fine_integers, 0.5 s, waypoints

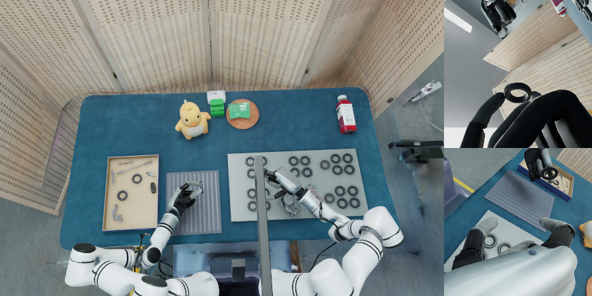R 337 -113 187, -14 83 -54, 86 37 35, 62, tips 24 89 126, 20 140 143, -2 80 88, -16 86 79, -35 85 78. L 351 119 165, 50 -79 35, 67 10 -74, 36, tips -9 89 121, 5 119 152, 10 74 84, 22 85 73, 39 88 65. Camera 58 49 1342, 36 -2 -93, -4 -100 0
33663,-11325,18652,-10931,-20614,-10170,6162,2418,8949,12631,1982,14003,14304,-209,8023,8827,-1588,8636,7889,-3503,8537,7764,35128,11892,16485,740,13966,-16427,3584,-874,8912,12146,547,11947,15231,1041,7354,8357,2167,8533,7301,3857,8793,6535

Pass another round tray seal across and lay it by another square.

33503,-1174,20153,-6696,-20253,-11699,6730,2416,8959,12621,1980,13990,14303,-209,8023,8826,-1588,8636,7889,-3503,8537,7763,32321,2745,18663,-2398,10200,-18364,3257,-873,8908,12152,546,11956,15234,1041,7355,8356,2167,8533,7301,3857,8793,6535
